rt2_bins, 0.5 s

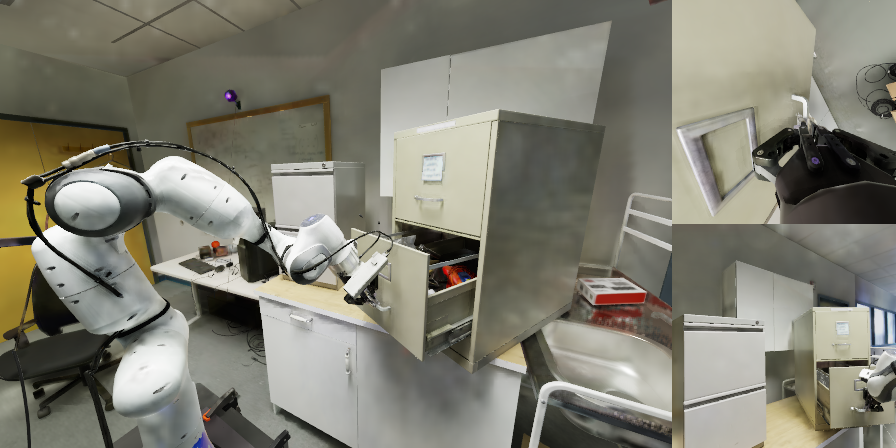R 481 -279 222, 48 -26 -84, -74 40 -55, 12. Camera -160 -561 635, 82 53 -21, 54 -84 -3

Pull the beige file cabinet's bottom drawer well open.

0 92 148 129 131 131 128 255
